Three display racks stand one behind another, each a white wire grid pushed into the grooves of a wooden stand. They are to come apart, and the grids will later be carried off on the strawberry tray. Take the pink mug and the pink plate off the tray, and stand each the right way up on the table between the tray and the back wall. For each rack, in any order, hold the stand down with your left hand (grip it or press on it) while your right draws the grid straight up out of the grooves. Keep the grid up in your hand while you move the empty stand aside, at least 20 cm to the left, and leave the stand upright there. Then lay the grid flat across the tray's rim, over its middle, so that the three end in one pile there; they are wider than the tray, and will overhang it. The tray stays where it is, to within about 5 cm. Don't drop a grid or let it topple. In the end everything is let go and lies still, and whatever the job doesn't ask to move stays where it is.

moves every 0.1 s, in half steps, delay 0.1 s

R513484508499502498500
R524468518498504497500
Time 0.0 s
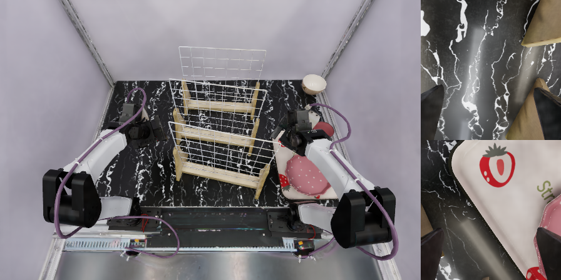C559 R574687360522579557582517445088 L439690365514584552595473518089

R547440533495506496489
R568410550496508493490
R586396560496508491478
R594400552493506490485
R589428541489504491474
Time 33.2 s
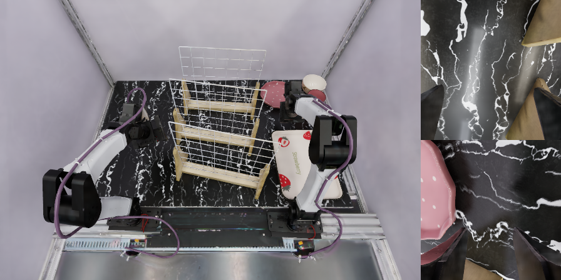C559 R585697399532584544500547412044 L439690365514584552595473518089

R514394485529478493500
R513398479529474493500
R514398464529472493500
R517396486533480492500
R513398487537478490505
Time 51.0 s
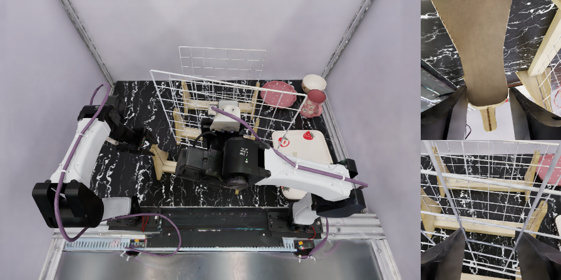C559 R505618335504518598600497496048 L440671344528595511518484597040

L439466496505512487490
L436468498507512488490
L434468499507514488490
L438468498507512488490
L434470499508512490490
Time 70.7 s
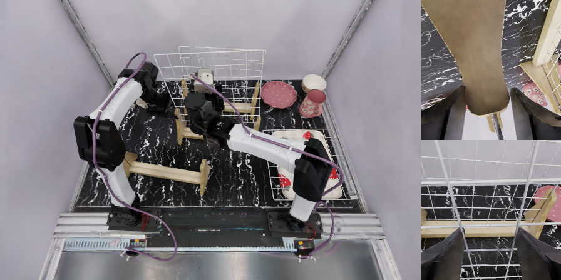C559 R499633384517507598598486484049 L462674387530594518519476595043

R521392481516502523490 L492508498495496503500
R521398481516502523490 L492508498495496503500
R521404481515502522490 L492508498
R521406481513504523490 L493508497
R521406481513504523490 L494508499
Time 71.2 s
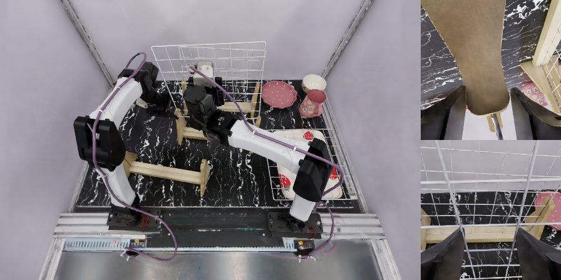C559 R498628384516507599598487485049 L462674387530594518519476595043

R521410481515504522490 L494508499
R521426481513504520490 L496506501
R521436481512504518490 L496506501
R521436481512504518490 L497506499
R521436481512504518490 L497506499
R521436481512504518490 L497506499
R521436481512504518490 L496506501
R521438481512504518490 L496506501
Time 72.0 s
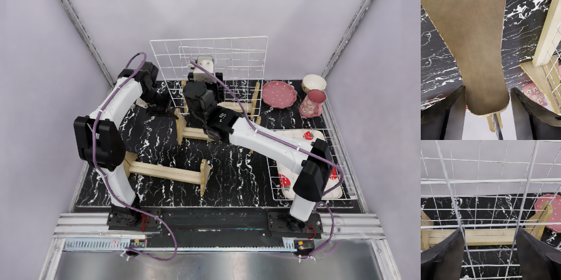C559 R499624384516506599598489485049 L462674387530594518519476595043

R520442484510504518490 L496506501
R518456490507504514490 L497506499
R506480498506502508490 L496506501
R497510502 L496506501
R489526505 L496506501
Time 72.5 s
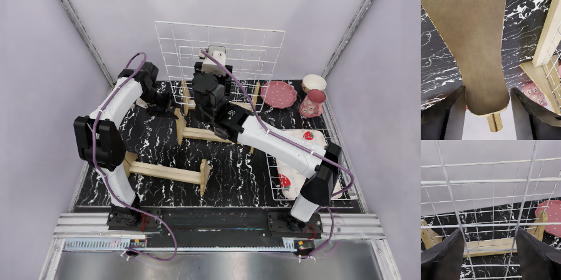C559 R503612382518501598598501482049 L462674387530594518519476595043

R489532505494498492490 L497506499
R489534505494498492490 L497506499
R489532505494498492490 L496506501
R489530505494498492490 L496506501
R491520504496498493490 L496506501
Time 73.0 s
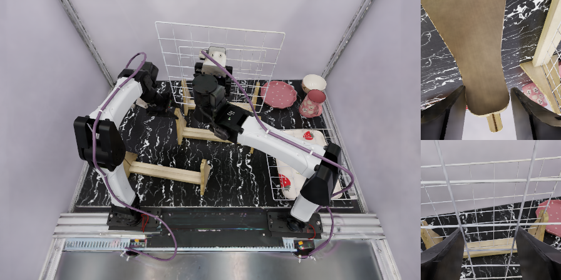C559 R503614382518501598598500482049 L461674387530594518519476595043

R491516504 L497506499
R494512502 L497506499
R497508502 L497506499
R498504501 L496506501
L496506501
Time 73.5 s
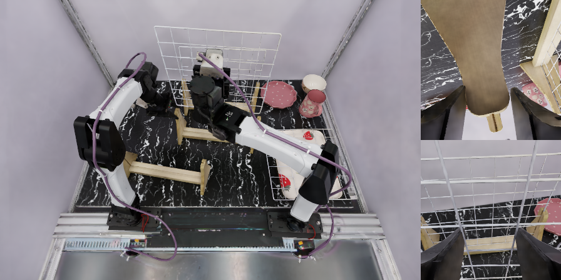C559 R502616382518502598598497482049 L461674387530594518519476595043

L496506501
L497506499
L494492499499498498490
L492476498498500494490
L473468496498500494490
L456458496499500491490
